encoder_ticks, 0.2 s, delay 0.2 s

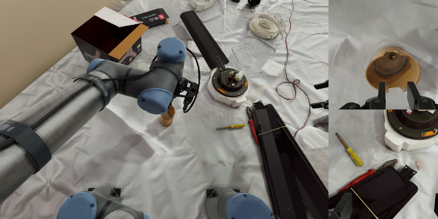R joints -128 -91 -102 -82 120 260, 372 -540 259, 25 43 -87, 87 -50 0, 88. L joints -108 -89 -116 -65 90 93, 384 -17 154, -1 0 -100, -93 37 1, 26. Camera 70 -3 750, 45 0 -89, 1 -100 0
596,1010,887,1120,3411,5007,88,816,1032,726,1313,3070,3104,26

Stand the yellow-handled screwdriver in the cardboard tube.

596,1010,887,1120,3411,5007,88,774,984,708,1437,3016,2974,26
